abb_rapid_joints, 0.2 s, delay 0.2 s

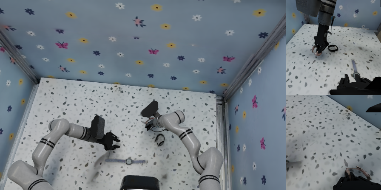R joints 59 113 -105 -48 -130 -66 164, 450 -30 65, 21 31 -93, 73 -68 -6, 8. L joints -28 -84 110 72 79 74 -101, 317 123 135, -1 -69 -72, -100 -4 5, 24. Camera 39 3 1305, 43 1 -90, 5 -100 2
T_ROB_R: MoveAbsJ [59.2,112.6,-104.5,-48.1,-129.8,-65.9,163.9], vmax, fine, tool0;
T_ROB_R: g_MoveTo 7.8;
T_ROB_L: MoveAbsJ [-28.2,-83.7,110.2,71.9,78.7,73.6,-100.5], vmax, fine, tool0;
T_ROB_L: g_MoveTo 23.6;

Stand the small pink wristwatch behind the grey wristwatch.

T_ROB_R: MoveAbsJ [59.3,112.3,-104.9,-48.1,-127.5,-67.3,158.3], vmax, fine, tool0;
T_ROB_R: g_MoveTo 0.0;
T_ROB_L: g_MoveTo 22.9;
